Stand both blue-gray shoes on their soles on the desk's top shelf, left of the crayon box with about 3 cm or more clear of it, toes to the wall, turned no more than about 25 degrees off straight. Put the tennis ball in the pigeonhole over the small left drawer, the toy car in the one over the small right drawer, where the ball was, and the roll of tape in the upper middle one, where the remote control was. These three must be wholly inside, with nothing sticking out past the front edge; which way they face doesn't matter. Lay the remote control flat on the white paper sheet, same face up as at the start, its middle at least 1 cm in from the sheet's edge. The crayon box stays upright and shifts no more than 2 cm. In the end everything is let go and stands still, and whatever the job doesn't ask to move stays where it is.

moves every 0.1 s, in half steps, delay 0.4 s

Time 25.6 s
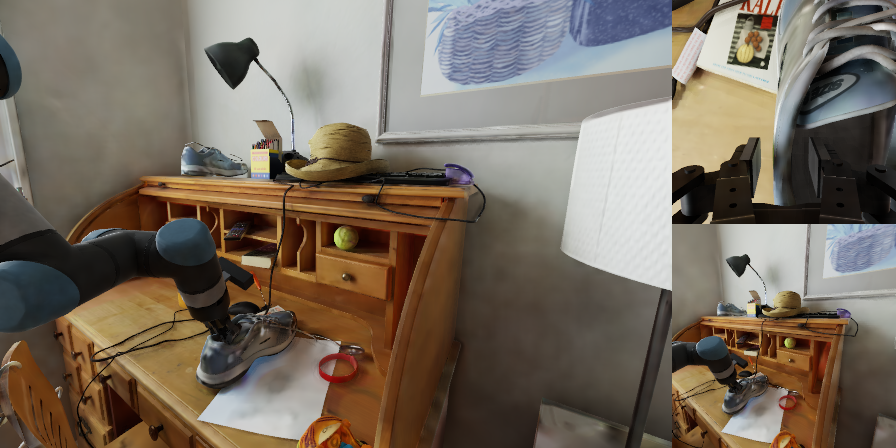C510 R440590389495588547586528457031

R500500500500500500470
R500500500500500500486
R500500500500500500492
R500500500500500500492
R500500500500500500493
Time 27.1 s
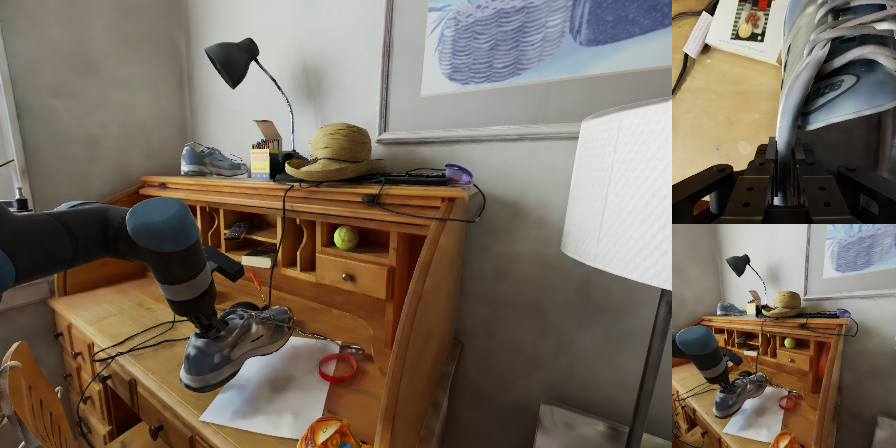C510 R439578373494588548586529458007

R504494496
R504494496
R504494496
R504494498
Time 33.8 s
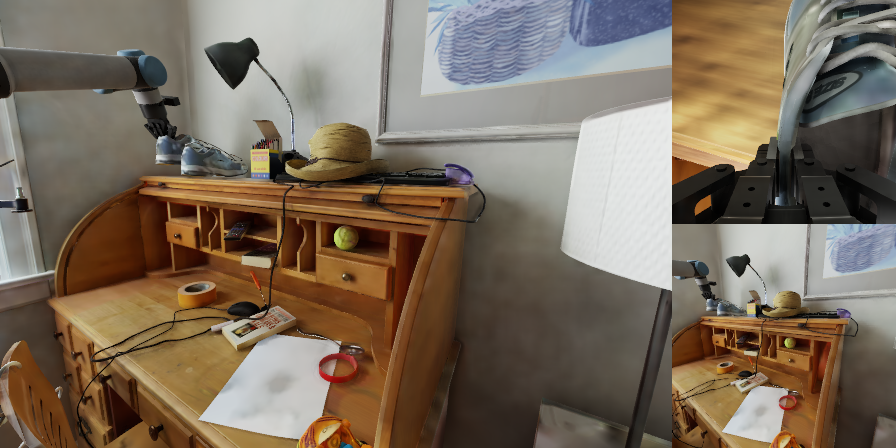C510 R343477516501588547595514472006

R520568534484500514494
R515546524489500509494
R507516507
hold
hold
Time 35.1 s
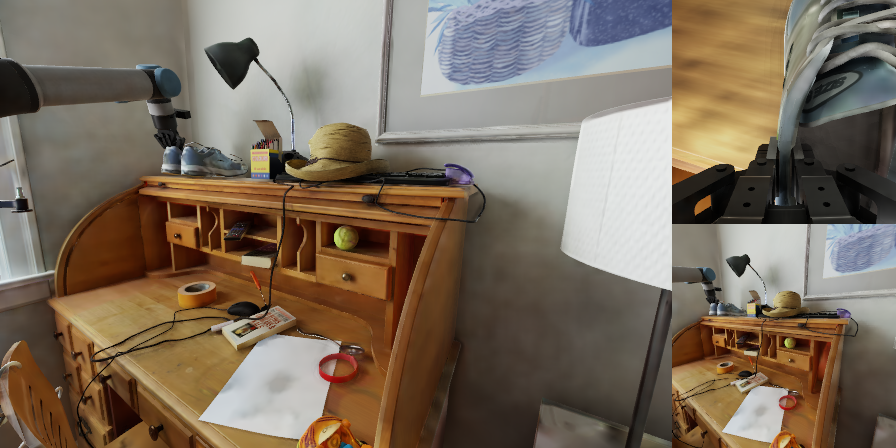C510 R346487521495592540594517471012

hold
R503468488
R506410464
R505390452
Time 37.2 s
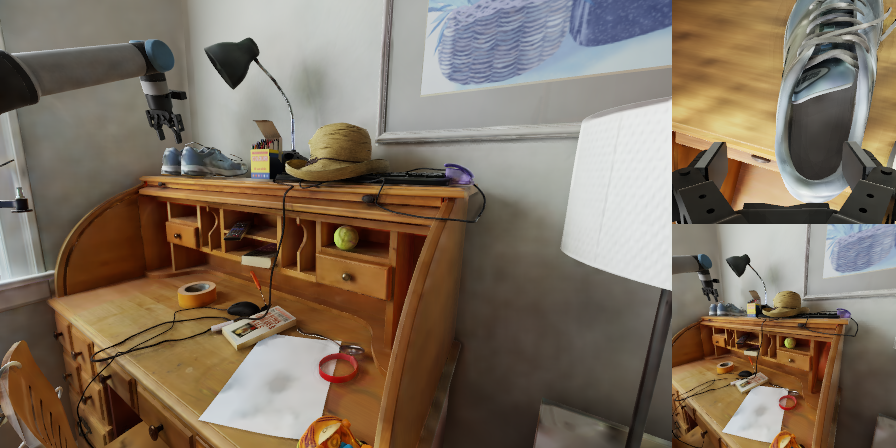C510 R347471514495592540594517471073

R506498497
R526496483
R553492462502500500500
R580488436504500498500
R596486412506500499500
R609490391506502497500
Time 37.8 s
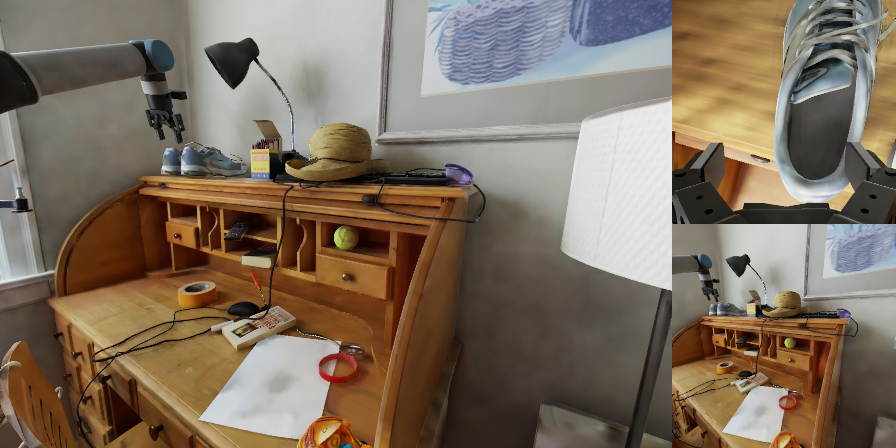C510 R348471514495592540594517471075

R611496372506502497500
R609504355507502495500
R598514342509502493500
R585526334509502491500
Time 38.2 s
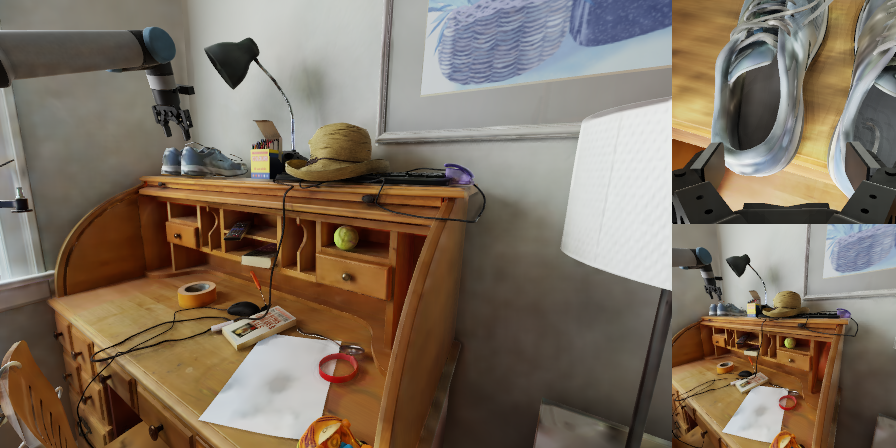C510 R362470502496591542594517471075

R567538332509502491500
R550550339509502491500
R535558347509502491500
R522564362507502489500
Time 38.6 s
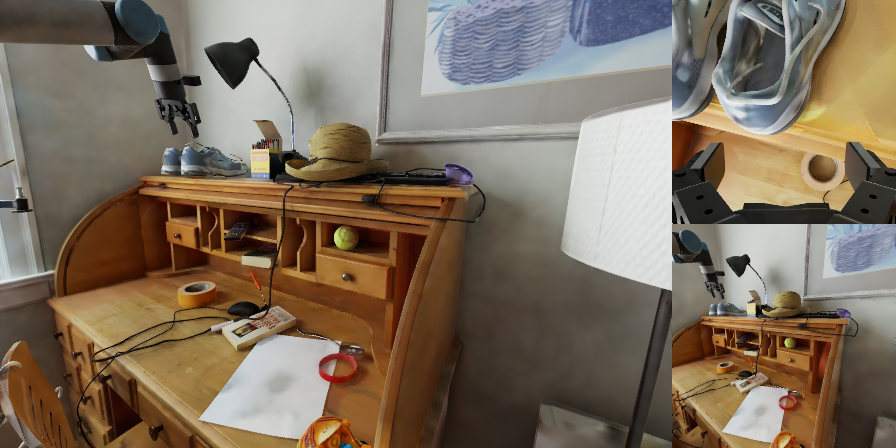C510 R382472475500589546594516471075

R510566376507502491500
R501564398505502491500
R499556417505502492500
R497544441503502494500
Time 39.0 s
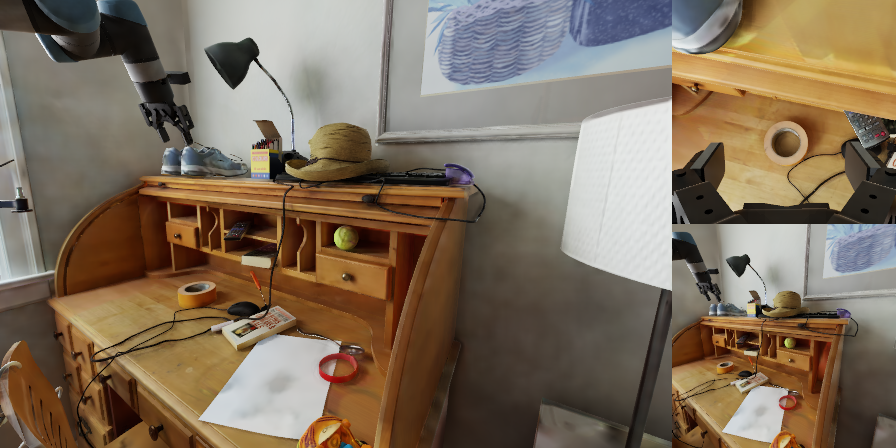C510 R391481446505586551595512470075

R498530466
R498514486
R500506496
hold
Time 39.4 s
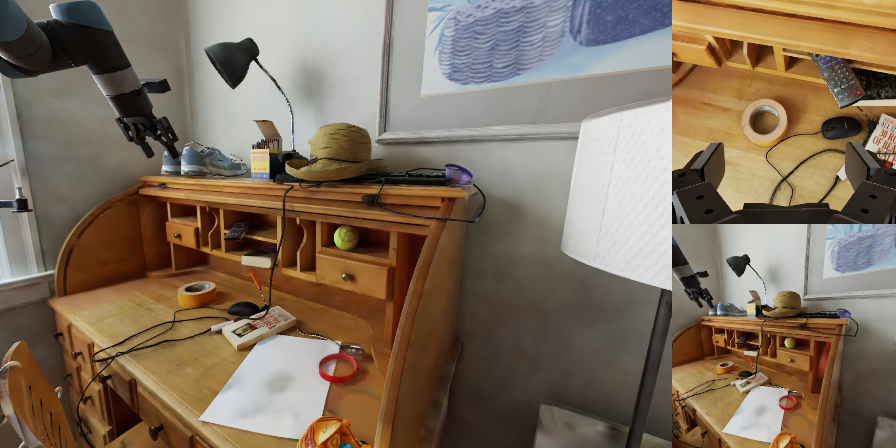C510 R391492428511584554595507469075

hold
hold
hold
hold
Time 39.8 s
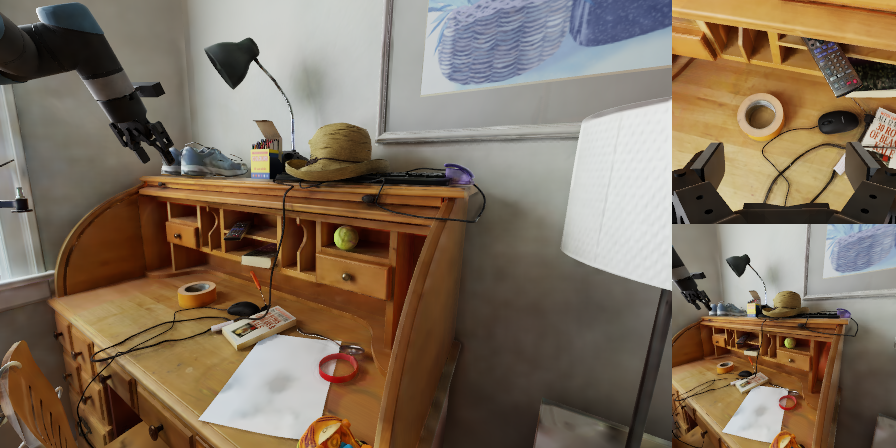C510 R391494424511583554595507469075

R511510509502496498500
R540534535508488499500
R579572563516474498500
R612608581523464496500
R622632580529460493500
R617642571531462491500
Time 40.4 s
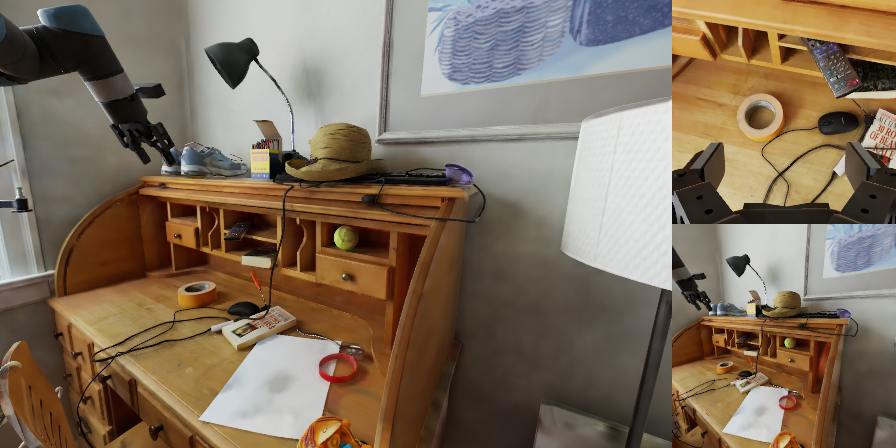C510 R392496426511583555595507471075

R599638553531466489500
R574616537527472489500
R544578519519482492500
R519536508508492497500
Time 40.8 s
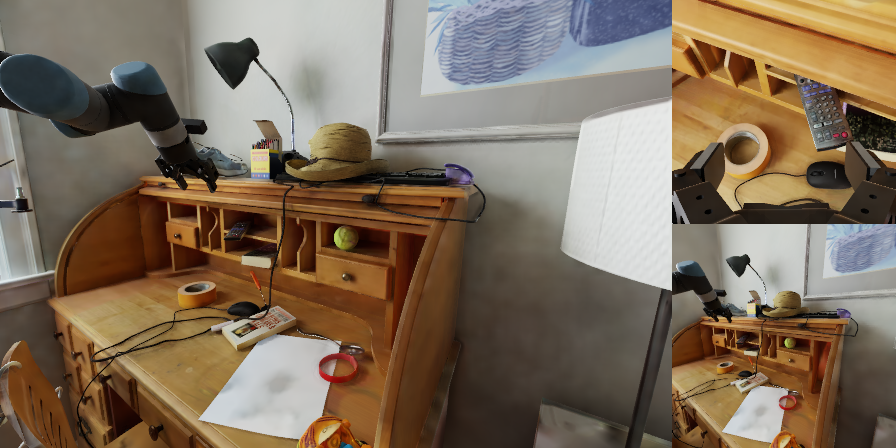C510 R411514439500573568600506493075

R504512500
R500504500
hold
hold
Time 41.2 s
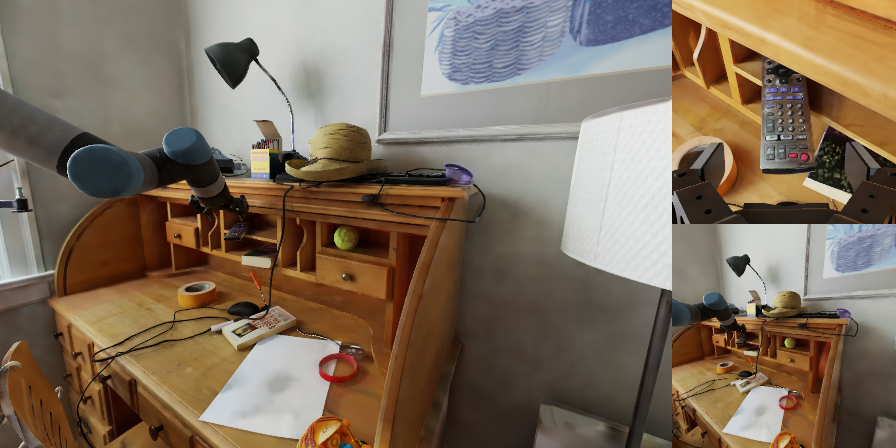C510 R424533446493562578600500509075

hold
R501526528500498500500
R497572580500494500500
R491592602500492500500
R490562567500494502500
R496518522
hold
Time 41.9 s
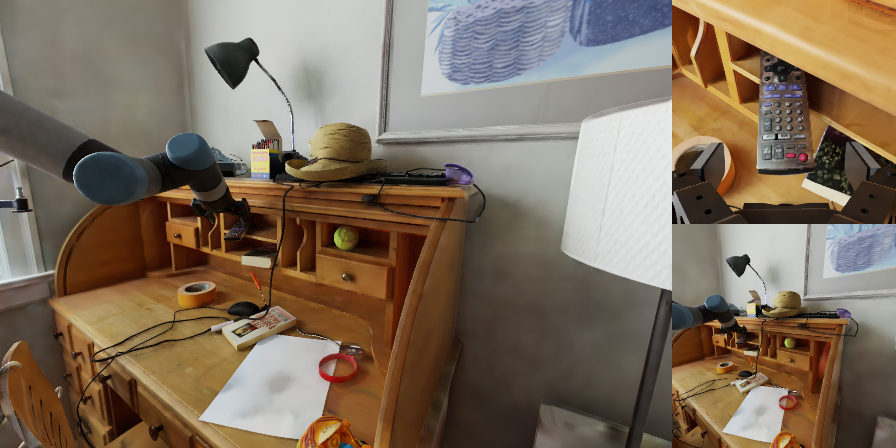C510 R424536448492562578599500511075

hold
hold
R502498502500500498460
R502498500500500500460
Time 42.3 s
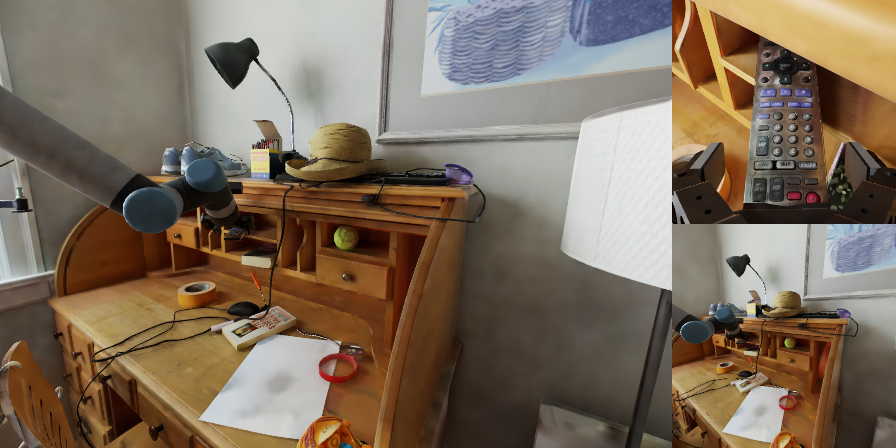C510 R423546459489562578599501514075

R500500500500500500460
R500500500500500500460
R500500500500500498460
R500500500500500500460
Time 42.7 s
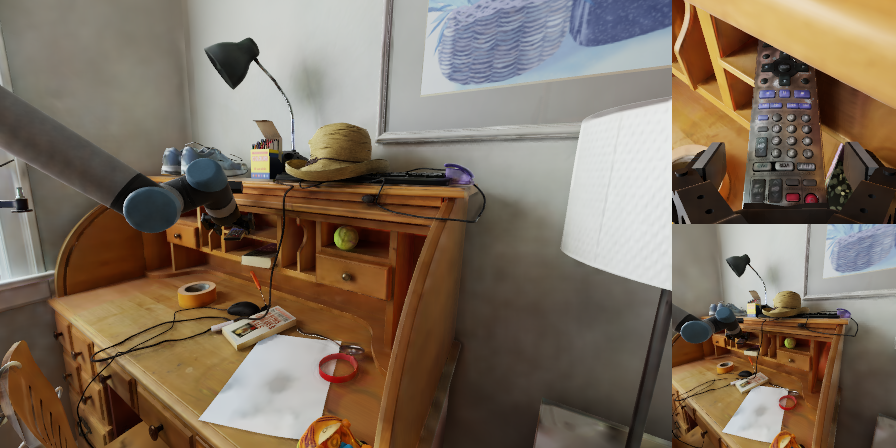C510 R423546459489562578599500514065

R500500500500500500460
hold
hold
hold
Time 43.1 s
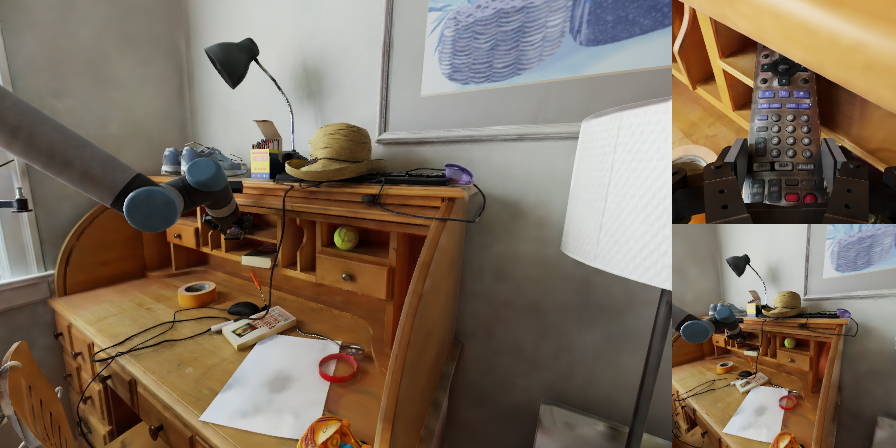C510 R423546459489562578599500514045

hold
R501494490
R503478470
R504472462
R503478474
R501492492
hold
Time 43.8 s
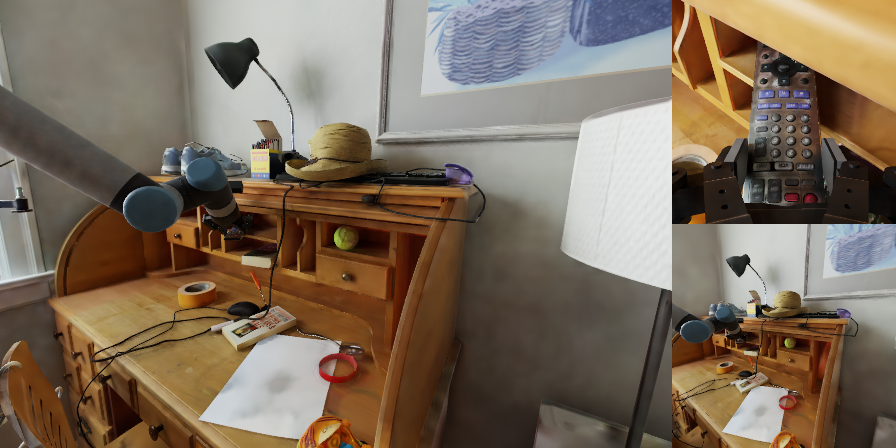C510 R423545458489562578599500514045

hold
hold
hold
hold
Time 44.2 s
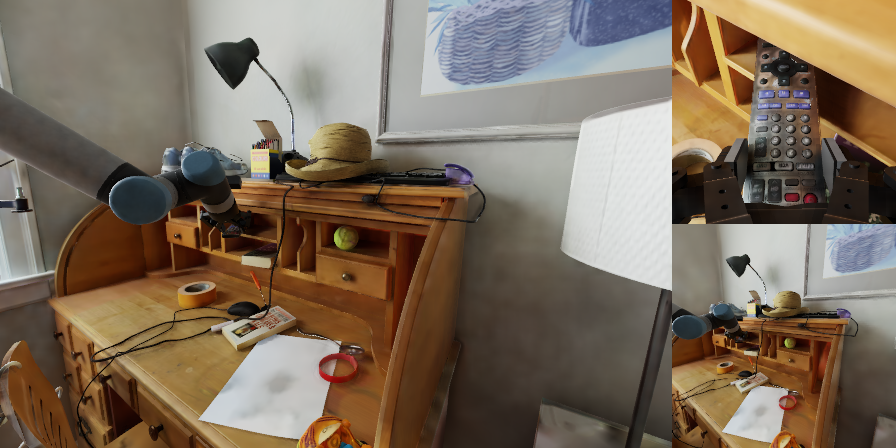C510 R424542454489562578599500514045

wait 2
R506496481500504500490
R522490430500514500490
R540486362500530500490
R544486304500544500490
R534492272500552500490
R514502268500556500490
R494516286500556500490
R480526323500550500490
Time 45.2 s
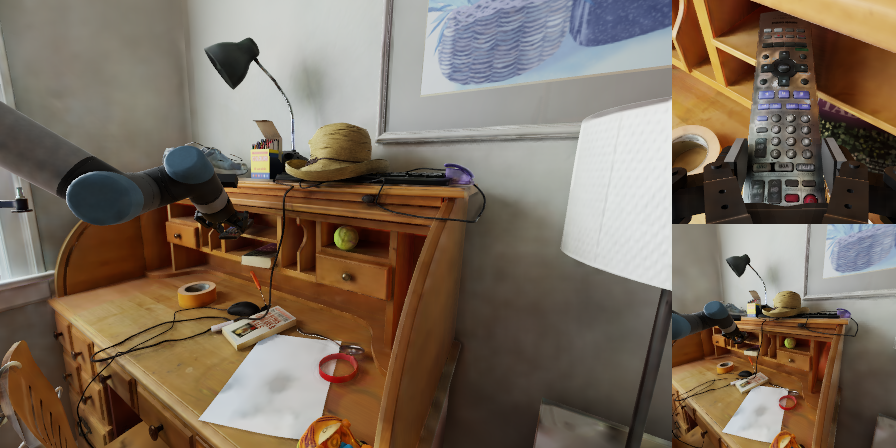C510 R428540438499562579600500502045

R475528368500540498490
R481520419500526498490
R492510465500512500490
R499502492
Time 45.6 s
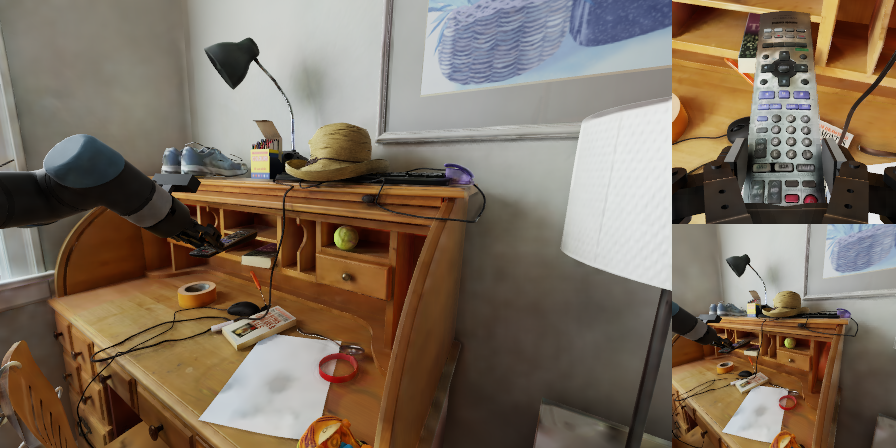C510 R430542398525562575595500467045

hold
hold
hold
hold
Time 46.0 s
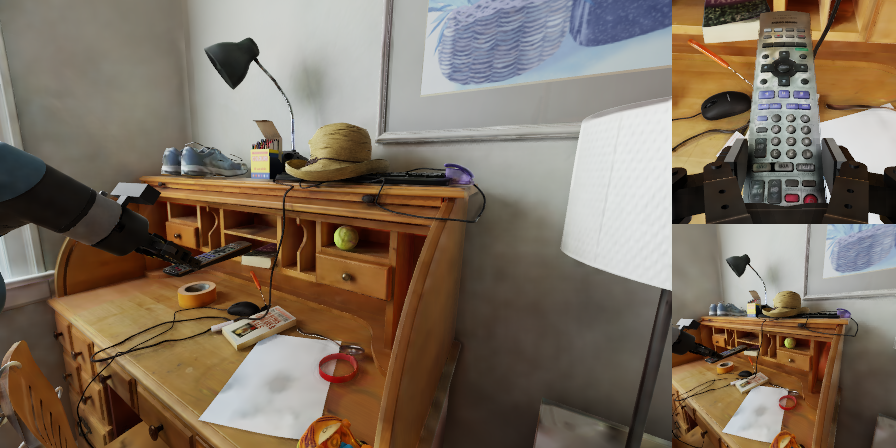C510 R427545384537561570588500453045

R506504499
R521514492
R542528485500504500490
R563544477
R576560472500508500490
R584576467500508500490
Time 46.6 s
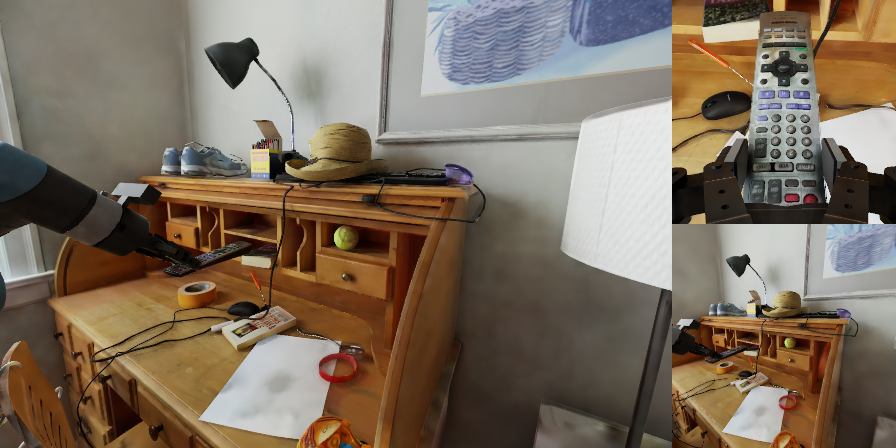C510 R427545383537561570588500453045

R587590463500510500490
R585604463500508500490
R576614464500508500490
R564618467500508500490
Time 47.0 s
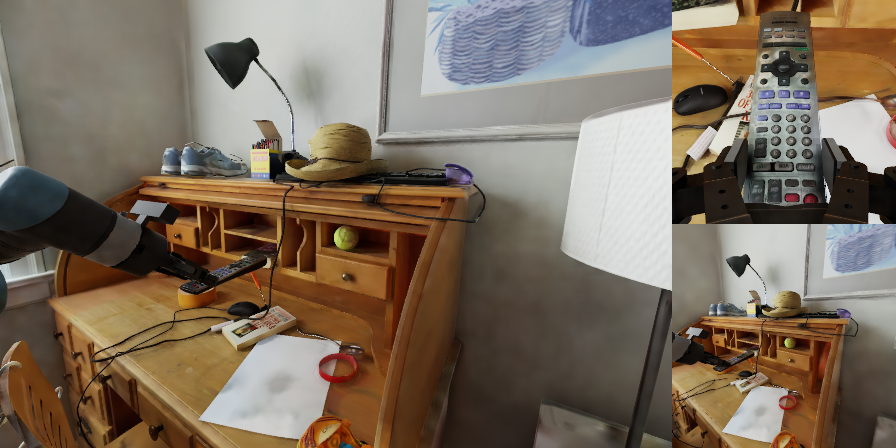C510 R438554380539561569587500451045

R552616470500508500490
R539608474500508500490
R529594479500508500490
R518574484
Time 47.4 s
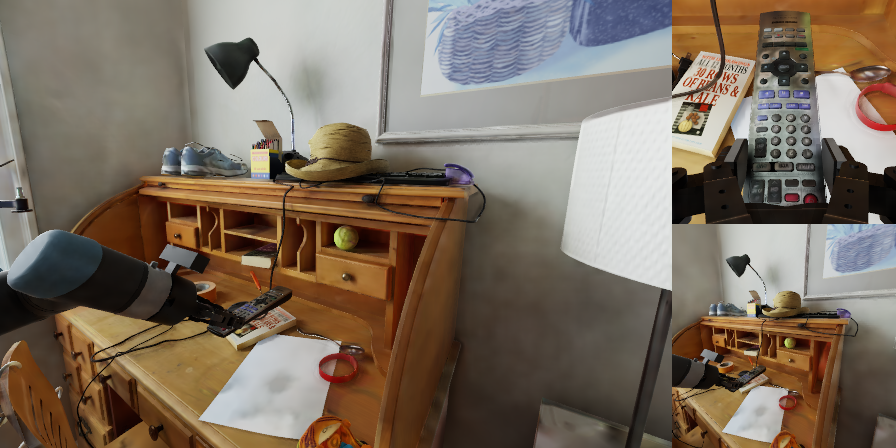C510 R453573373542561567584500446045

R509546489
R505522494
R502506496
R502502498
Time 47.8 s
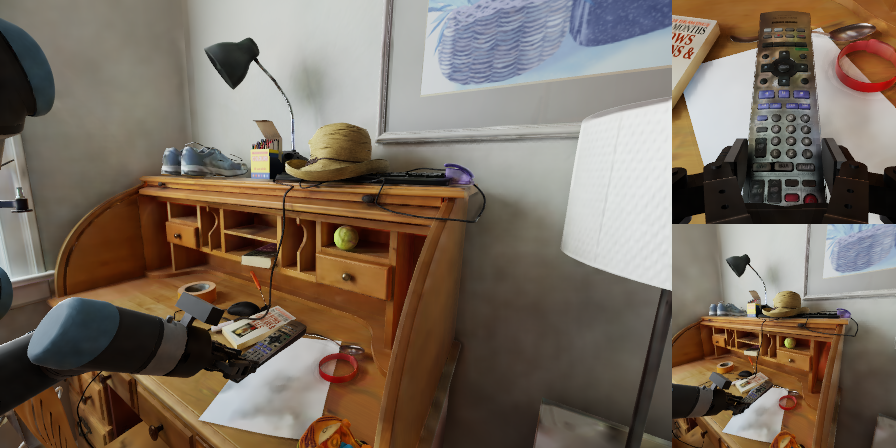C510 R459592369545561565582500442045

hold
hold
hold
R502518500
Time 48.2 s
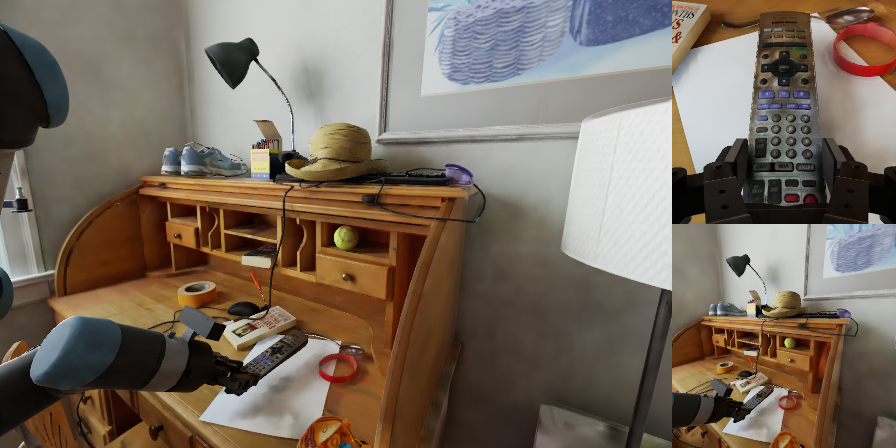C510 R460596368546561564581500442045

R502552500
R500566500
R500544500
R500514500
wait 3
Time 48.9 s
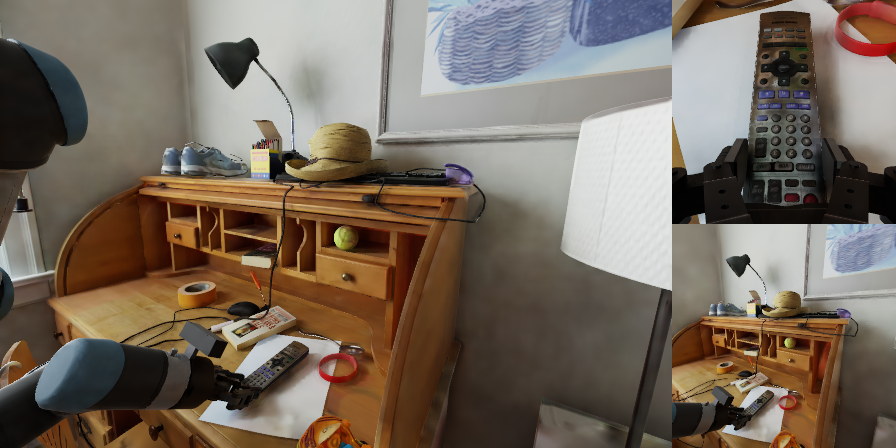C510 R460604368546561564581500442045

R500500500500500500531
R500500500500500500531
R500500500500500500531
R500500500500500500522
R500500500500500500510
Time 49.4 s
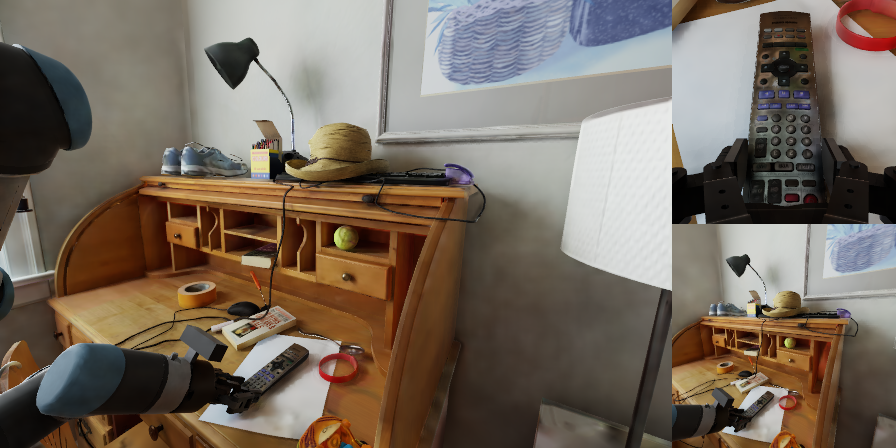C510 R460605368546561564581500442045

hold
hold
R498480496
R493448487
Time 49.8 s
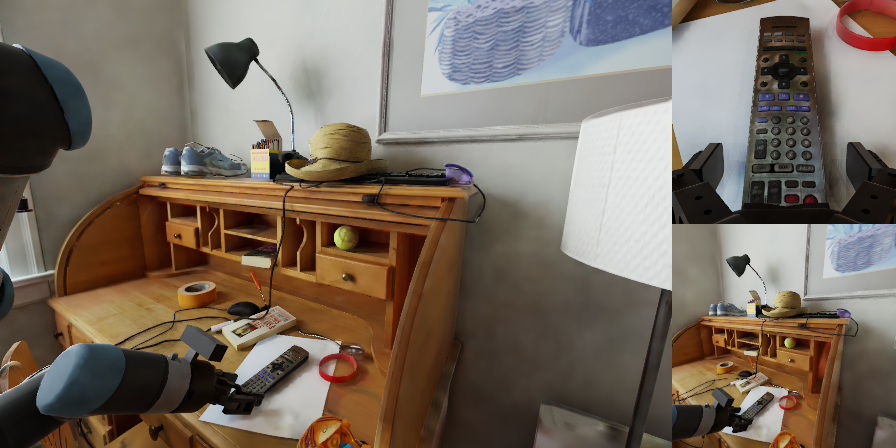C510 R460605368546561564581500442076

R490434483
R493456489
R496484498
hold
hold
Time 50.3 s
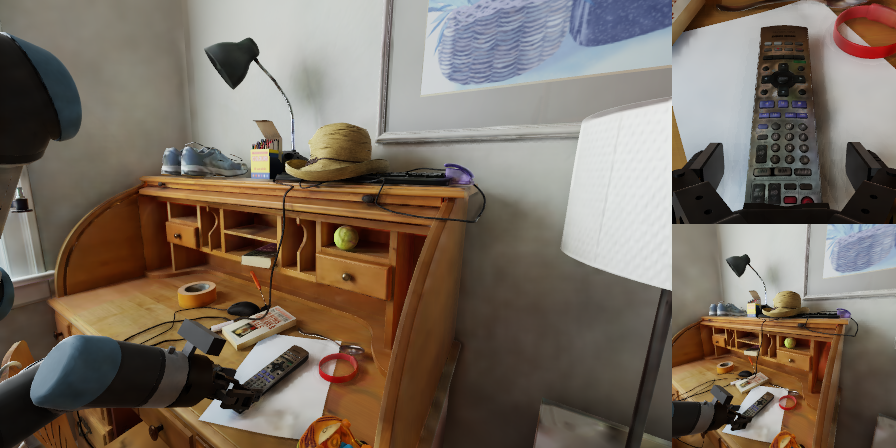C510 R460600367546561564581501442076

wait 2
R506494503
R525482507502504496500
R553464516505508491500
R577444527508510485500
R592426543510510481500
R598408557516510480500
